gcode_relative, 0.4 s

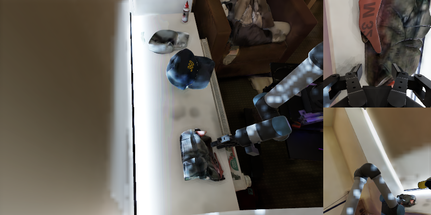R 566 293 45, 75 15 -64, 63 12 77, 54. Camera 800 591 975, 3 -45 -89, -100 -8 0

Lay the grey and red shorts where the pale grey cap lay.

G91 G1 X-13.6 Y-3.3 Z10.3
